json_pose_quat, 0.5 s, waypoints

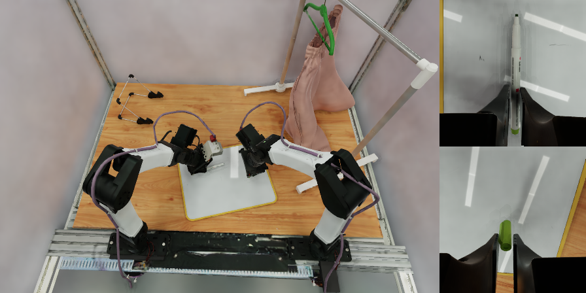R 264 -81 56, 29 16 -94, 31 -95 -6, 10. L 291 95 34, 21 -61 -76, -95 -32 0, 9. Camera -184 13 963, 53 2 -85, 3 -100 -1
{"right": {"position": [0.264, -0.081, 0.056], "rotation": [0.057, -0.974, -0.150, -0.159], "gripper": 0.010}, "left": {"position": [0.291, 0.095, 0.034], "rotation": [0.201, 0.765, -0.545, 0.279], "gripper": 0.009}}

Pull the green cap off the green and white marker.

{"right": {"position": [0.268, -0.098, 0.037], "rotation": [0.014, -0.974, -0.155, -0.166], "gripper": 0.000}, "left": {"position": [0.281, 0.103, 0.021], "rotation": [0.191, 0.772, -0.549, 0.256], "gripper": 0.000}}
